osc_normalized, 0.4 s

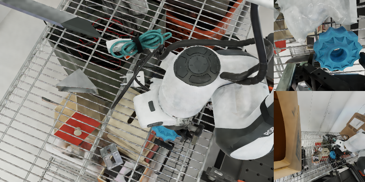R 489 81 15, 6 1 -100, -100 7 -6, 89. Camera 446 332 845, 17 -34 -92, -90 -44 0

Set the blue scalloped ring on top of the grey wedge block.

[-0.004, -0.029, 0.000, 0.000, 0.000, 0.000, -0.99]
